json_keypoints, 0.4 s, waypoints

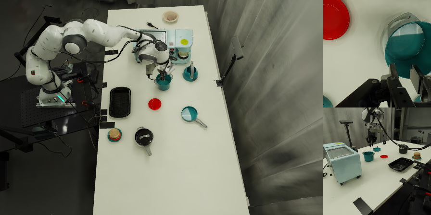R 726 -137 161, 5 6 -100, 33 94 8, 24. Camera 474 -960 1403, 12 43 -89, 96 -29 -1
{"arm": {"points": [719.4, -144.2, 280.2, 718.4, -157.5, 159.0, 732.8, -116.2, 162.3]}}

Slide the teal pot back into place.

{"arm": {"points": [711.0, -143.8, 281.5, 704.9, -158.9, 160.7, 720.1, -118.0, 162.7]}}
